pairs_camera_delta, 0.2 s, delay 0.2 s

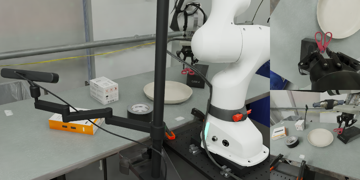R 294 -127 1504, 0 91 41, -99 -6 13, 34. Camera 601, 0 -91 -41

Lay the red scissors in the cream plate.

position x=-36 y=+16 z=-59 rotation rx=+0.0 ry=+1.3 rz=-0.1 grip=-33
